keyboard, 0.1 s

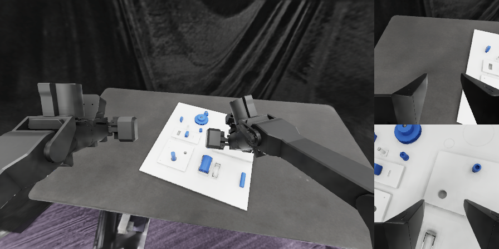R 139 479 309, -11 87 47, 99 15 -4, 49. L -224 362 301, 2 66 75, 100 0 -2, 43. Camera 555, -1 77 64, 100 1 0

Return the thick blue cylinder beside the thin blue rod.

R> a13 r1 s10 k5 e3 x1
